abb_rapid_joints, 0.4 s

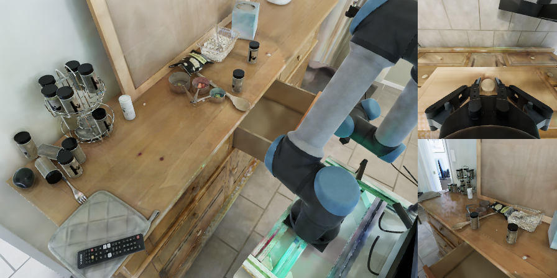R joints -277 -57 137 -158 -59 70, 216 -388 107, 54 10 -84, -17 99 1, 34. Camera 3 480 1054, 42 -46 -78, -73 -68 0
MoveAbsJ [-277.2,-57.4,136.9,-158.5,-58.6,70.3], vmax, fine, tool0;
g_MoveTo 33.8;

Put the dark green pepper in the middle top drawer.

MoveAbsJ [-277.4,-57.9,137.0,-158.3,-58.7,70.1], vmax, fine, tool0;
g_MoveTo 67.7;
